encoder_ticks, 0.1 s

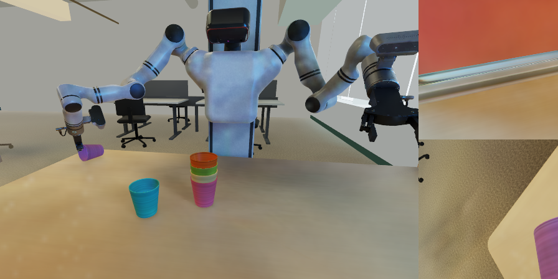R joints 24 98 -38 -40 -37 85 182, 84 -673 64, -52 -50 -70, 45 53 -72, 22. L joints -12 -113 45 115 129 89 -150, 431 325 248, 81 -22 -55, -27 -96 -3, 64. Camera 835 38 341, -95 -15 -28, -15 99 0
2324,3163,1611,1592,1624,3019,4113,22,1917,761,2555,3361,3521,3065,342,64

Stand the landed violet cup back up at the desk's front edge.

2324,3161,1612,1598,1625,3014,4116,22,1917,761,2555,3361,3521,3065,342,64
